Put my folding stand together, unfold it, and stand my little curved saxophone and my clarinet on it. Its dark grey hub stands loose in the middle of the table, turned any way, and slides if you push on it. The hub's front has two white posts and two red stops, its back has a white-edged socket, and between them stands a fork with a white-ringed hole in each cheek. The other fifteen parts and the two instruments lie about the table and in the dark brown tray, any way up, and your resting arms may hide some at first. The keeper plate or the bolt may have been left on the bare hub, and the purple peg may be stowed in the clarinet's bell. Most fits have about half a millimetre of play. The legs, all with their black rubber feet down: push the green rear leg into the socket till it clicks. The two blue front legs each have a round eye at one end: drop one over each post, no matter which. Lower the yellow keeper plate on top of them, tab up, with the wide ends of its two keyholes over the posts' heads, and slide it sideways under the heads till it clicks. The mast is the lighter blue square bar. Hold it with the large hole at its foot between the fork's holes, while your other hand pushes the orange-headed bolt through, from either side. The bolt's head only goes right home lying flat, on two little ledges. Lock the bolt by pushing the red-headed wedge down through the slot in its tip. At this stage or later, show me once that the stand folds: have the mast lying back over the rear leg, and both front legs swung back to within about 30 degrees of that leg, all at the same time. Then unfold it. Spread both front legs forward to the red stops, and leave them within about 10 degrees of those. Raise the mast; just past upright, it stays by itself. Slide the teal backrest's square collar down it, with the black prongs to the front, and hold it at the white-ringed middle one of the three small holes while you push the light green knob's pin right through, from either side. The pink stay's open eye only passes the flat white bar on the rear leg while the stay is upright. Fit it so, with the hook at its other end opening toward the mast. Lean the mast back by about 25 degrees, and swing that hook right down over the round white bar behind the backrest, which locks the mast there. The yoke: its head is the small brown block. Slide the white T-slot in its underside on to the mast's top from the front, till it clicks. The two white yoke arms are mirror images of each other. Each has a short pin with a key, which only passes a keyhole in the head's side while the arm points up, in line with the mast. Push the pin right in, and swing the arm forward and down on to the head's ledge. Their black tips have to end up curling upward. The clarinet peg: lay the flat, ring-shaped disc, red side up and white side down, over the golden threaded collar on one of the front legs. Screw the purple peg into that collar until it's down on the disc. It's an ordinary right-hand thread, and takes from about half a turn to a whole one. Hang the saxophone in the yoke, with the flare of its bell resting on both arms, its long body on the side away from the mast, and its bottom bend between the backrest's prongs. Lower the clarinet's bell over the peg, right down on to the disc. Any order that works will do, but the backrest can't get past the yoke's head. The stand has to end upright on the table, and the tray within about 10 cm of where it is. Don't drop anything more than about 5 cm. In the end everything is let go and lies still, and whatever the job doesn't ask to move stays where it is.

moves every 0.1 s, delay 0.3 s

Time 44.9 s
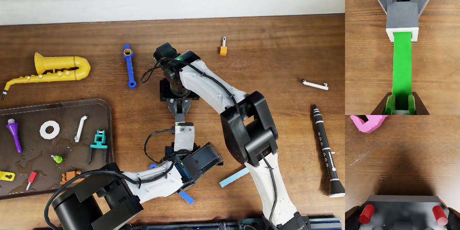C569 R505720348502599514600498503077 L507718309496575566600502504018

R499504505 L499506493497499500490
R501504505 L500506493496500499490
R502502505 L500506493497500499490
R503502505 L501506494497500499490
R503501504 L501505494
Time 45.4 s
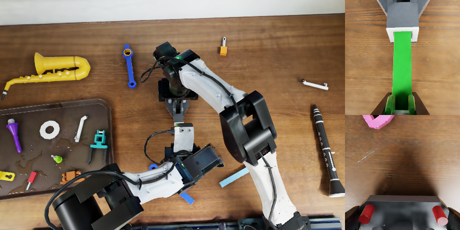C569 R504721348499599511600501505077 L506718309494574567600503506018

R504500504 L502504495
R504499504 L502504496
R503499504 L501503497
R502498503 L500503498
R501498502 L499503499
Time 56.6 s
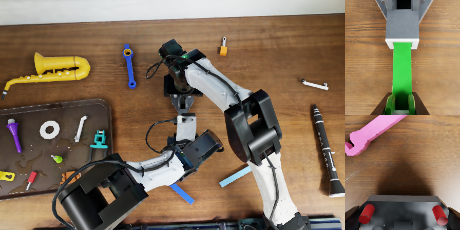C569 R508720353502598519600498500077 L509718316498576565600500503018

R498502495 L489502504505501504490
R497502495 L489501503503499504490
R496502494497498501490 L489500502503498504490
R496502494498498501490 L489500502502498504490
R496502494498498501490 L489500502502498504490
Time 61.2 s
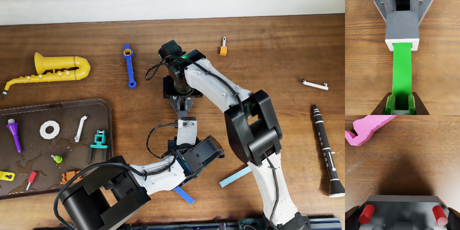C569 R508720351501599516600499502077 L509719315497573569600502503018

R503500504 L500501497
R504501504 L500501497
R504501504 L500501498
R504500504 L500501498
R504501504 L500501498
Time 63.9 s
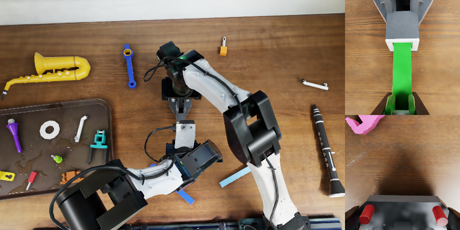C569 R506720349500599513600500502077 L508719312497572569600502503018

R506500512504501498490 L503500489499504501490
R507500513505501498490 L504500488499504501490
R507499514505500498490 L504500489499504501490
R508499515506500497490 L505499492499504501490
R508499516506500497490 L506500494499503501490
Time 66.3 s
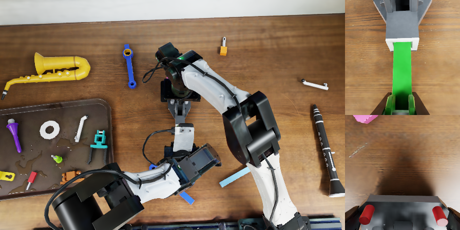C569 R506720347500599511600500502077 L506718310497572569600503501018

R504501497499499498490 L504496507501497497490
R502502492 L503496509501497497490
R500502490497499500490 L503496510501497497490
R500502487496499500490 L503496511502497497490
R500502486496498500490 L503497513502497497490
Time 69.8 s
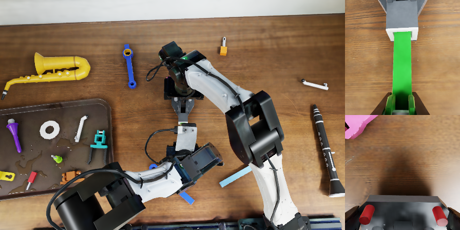C569 R509719349502599516600498499077 L509719310499574568600503499018

R492504497496496503490 L495504488500496500490
R493504499498497502490 L496505487
R494503502499497502490 L496505489
R495504502 L496506489
R497504502 L497506489
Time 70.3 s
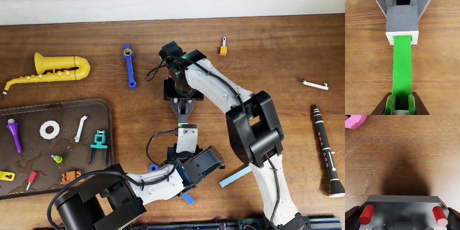C569 R508719348501599512600499500077 L509718309497572570600503501018

R499505501 L498507489
R500504501 L498507489
R501503502 L498506491
R502502502 L498505492
R503501502 L498504495
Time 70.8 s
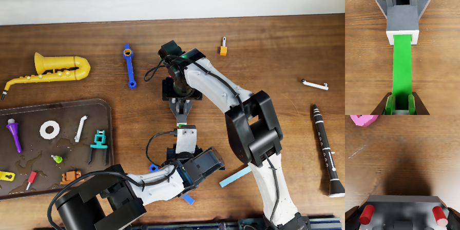C569 R506719347498599510600502503077 L508718309496571570600503503018

R503499502 L498503497
R503499502 L498502498
R502499502 L499502498
R502499502
R502498502
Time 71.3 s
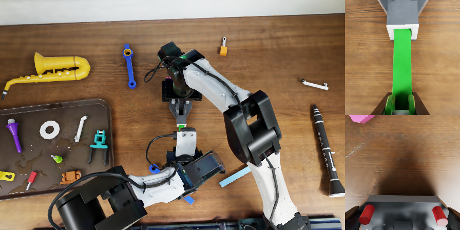C569 R506720347499600510600501503077 L508719307496572570600502503018

R502498501
R502499501
R501498501
R501499501
R501499501
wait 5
R501500498499500499490 L501496502498500501490
R501500496 L501492505496499501490
R501501494497500499490 L502491508498498500490
R501502492496499499490 L504490513501498498490
R499502489495499500490 L507488516504497496490
R495503486494499502490 L509486517505498496490
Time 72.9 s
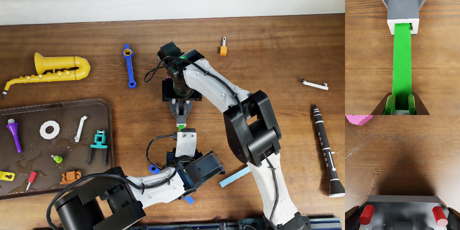C569 R507720347500599510600500502077 L507719305495574567600505502018

R493503486494499503490 L509486518505498496490
R493503486494499503490 L509486519505498496490
R492503485494498503490 L509485521506498497490
R492503485493498504490 L509485522506498497490
R492503485493498504490 L509485523506498497490
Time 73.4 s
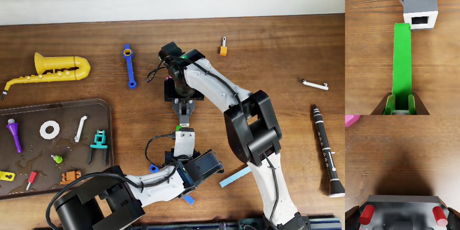C569 R509720348504599511600496502077 L506720305493576565600506503018

R491503485493498504490 L509484525507498497490
R491503486494498503490 L509484526507498497490
R492503487494499503490 L509484527507498498490
R491503487494498504490 L508484527507497498490
R491502488495499504490 L508483529508497498490
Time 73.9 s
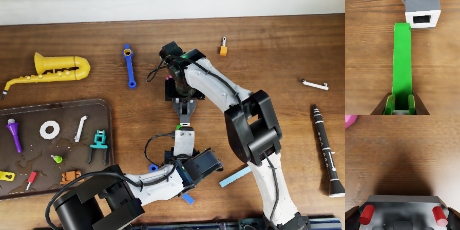C569 R510720348504599511600496501077 L506720306495577564600505503018

R491503488495498504490 L508483530508496498490
R491502488495498504490 L507483531508496498490
R490502488495498504490 L507483531508496498490
R490503487495498504490 L507483530509496498490
R489502487495498504490 L507482530509496498490
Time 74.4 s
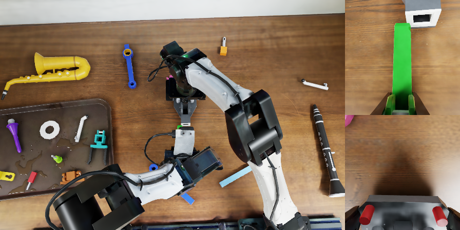C569 R511720348504599511600495501077 L506720306495578563600505501018

R489502487495498504490 L506482530509496498490
R489502487495498504490 L506482530509496498490
R489502487495498504490 L506482530509495498490
R488502487495498504490 L506482530510495498490
R488503487495498504490 L506482530510495498490
R488502487495498504490 L506482530510495498490
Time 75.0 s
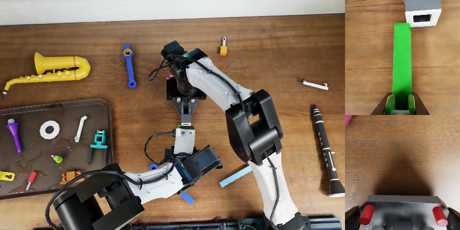C569 R511720349504599511600495501077 L507721306496578562600505500018

R488502487495498504490 L506482530510495498490
R488502487495498504490 L506482530510495498490
R488502487495498504490 L506482530510495498490
R488502487495498504490 L506482530510495498490
R488502487495498504490 L506482530509495498490
R488502487495498504490 L506482530510495498490
R500500500500500500490 L500500500500500500490
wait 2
L501499503
L501499503
L501497498
L502495493
R493500502500499501490 L499494497502496498490
R488501505500499502490 L497492504504493497490
R482501509501498503490 L498492505504494497490
R480501510501498503490 L501493504503496498490
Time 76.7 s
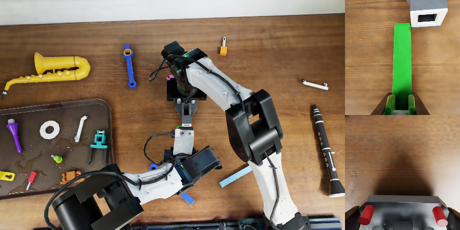C569 R511720347505600509600495501077 L506721305495579561600505502018

R484501508 L502493504503498499490
R486501508 L503493504503499499490
R486500508502500502490 L504493504
R485500508501500503490 L504493503
R485500508502500503490 L505494503
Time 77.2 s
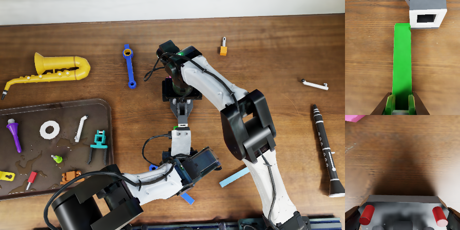C569 R507721347503600506600497505077 L504721305493578562600503508018

R486503507502500503490 L506494503
R489506505 L506494503
R493506506 L506495503
R495505505 L506495503
R495505504 L505495503
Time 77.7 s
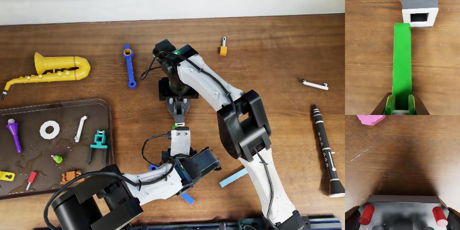C569 R504721348502600505600498507077 L504720305491578562600504508018

R495505504 L505495503
R496505504 L505495503
R496505504 L504495503
R497504503 L502497502
R498503502
R498501502
R499500501
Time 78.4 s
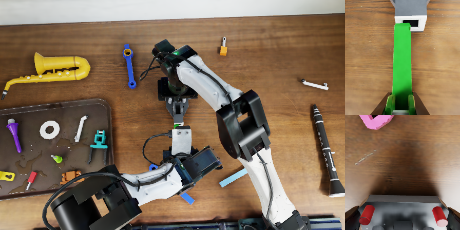C569 R503722348501600505600499507077 L505719306493577563600502508018

R499499502
R499499501
R499499501
R499499501
R499499501
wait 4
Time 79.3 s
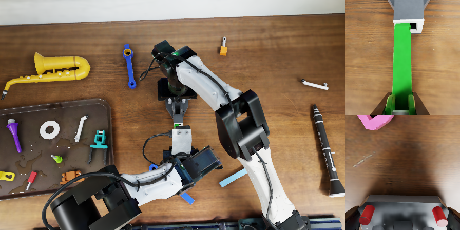C569 R503723348501600505600499506077 L505719306493577563600502508018

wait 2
L501502498
L502503497499501500490
L503504497499502501490
L504504496
L503504496
L502505496
L500505497
L500505497
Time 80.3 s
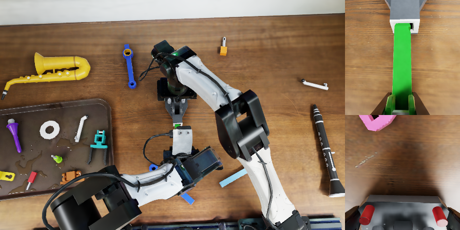C569 R503723349501600506600499506077 L505719306494577564600503507018

R502500502 L500505497
R502500502 L500505497
R502500502 L500505497
R502500502 L500505498
R502500501 L499504499
L500502499
hold
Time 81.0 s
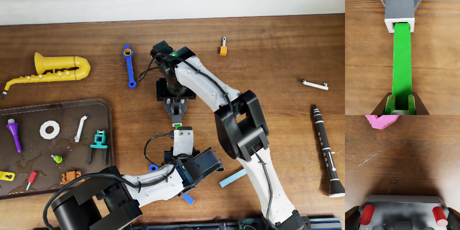C569 R502723348501600506600499506077 L506719306494577564600503506018

hold
L499502500
L498502501
L498502503499499500490
L497503504499498500490
L499502505
L499501507
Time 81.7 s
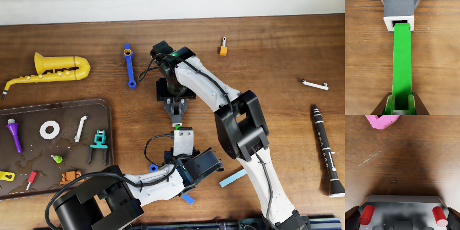C569 R502723348501600506600499506077 L506720306494577564600503506018

L499500508500497499490
L498500509500497499490
L498500508
L498500508
L497500507
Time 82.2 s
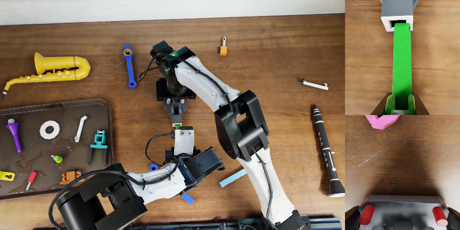C569 R502723348501600506600499506077 L506720306493577563600504507018

L497500507
L497500507
L497500507
L497500507
L497499507
L497499506
L497499505
L497499504
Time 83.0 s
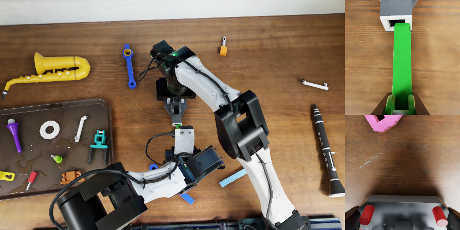C569 R502722349501600507600499506077 L507720307493577563600503507018

L496499504
L496499504
L496499504
L497499504
L496499504
L496499504
L496499504
L496499504
L496498504
L495498504
L494497504
L493497504
L492496503
L492495503
L492495503
L492495504502497500490
L492495503502497500490
L492495503502498501490
L492495504502498501490
L492495504502498501490
L492495504502497501490
L492495503502497501490
L492495504502497500490
L492495504502498501490
L492495503
L492495503502498501490
L492495503502498501490
L492495502
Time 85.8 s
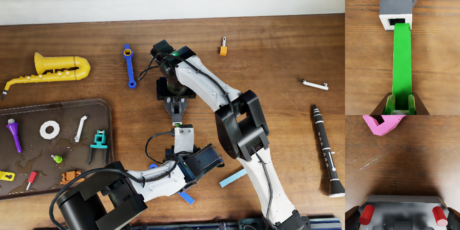C569 R502722349500600507600499506077 L507721307494578562600502507018

L493495501
L493495499502499501490
L493495498
L493496496
L494496495502500501490
L494496495
L493496495
L493496495
L493496495
L495496496
L498499496
L500501495
L500502496
L501502497
L502501498
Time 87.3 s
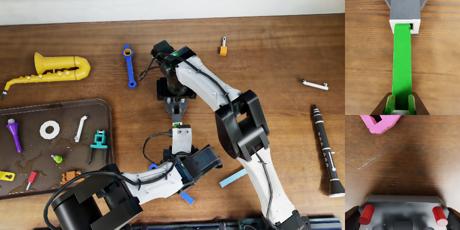C569 R503723349500600506600499506077 L505719307493577564600502508018

L502501498
L502501498
L502501498
L502501498
L502501498
L502501498
L502501499
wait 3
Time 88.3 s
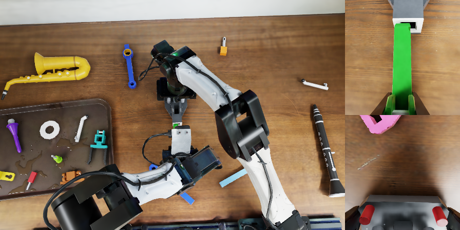C569 R503723349500600506600499506077 L504719307492577564600503508018

hold
L502500500
L503500500
L503500501
L503500501
L503500502
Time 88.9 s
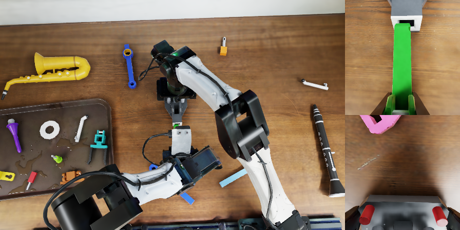C569 R503723349500600506600499506077 L505720306493577563600503508018

L503500502
L503500502
L502500502
L503500502
L503500502
L502500502
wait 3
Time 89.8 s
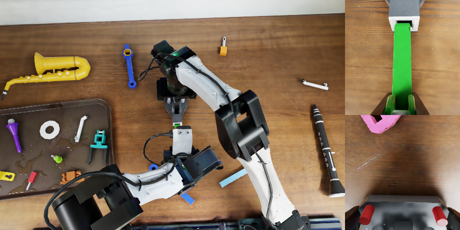C569 R503723349500600506600499506077 L505719306493577563600502508018

L500501501
L500500503
L500500504
L500500505
L500500505
L500500505500499500490
L500500507
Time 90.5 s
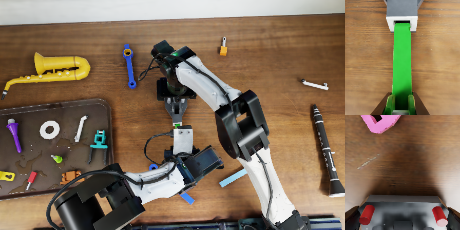C569 R503723349500600506600499506077 L506720307493577563600503508018

L499500509
L499499510
L498499512
L498499514
L498499516
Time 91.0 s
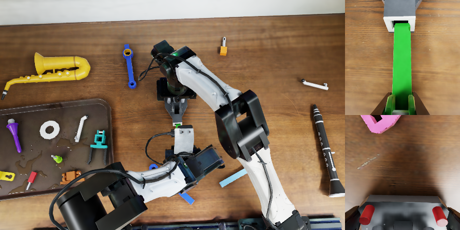C569 R503723349500600506600499506077 L506720307493577563600503508018

L498499516
R498499499 L497499516
R497500498 L496499516
R497500497 L496499516
R496500497 L495499516
R496500497 L495499515
